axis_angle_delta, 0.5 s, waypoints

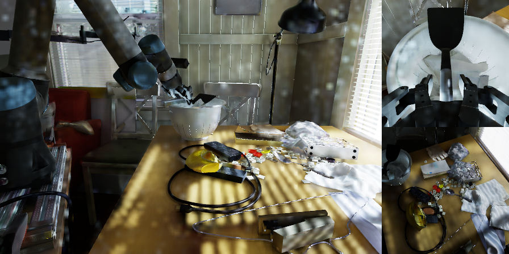R 534 226 171, 57 40 -72, 53 -84 -6, 42. Camera 165 -668 322, 40 88 -27, 91 -41 0

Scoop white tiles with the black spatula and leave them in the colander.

position: -1.0 -0.6 3.6; rotation: -0.42 -0.91 -0.01 0.4; gripper: 4.3
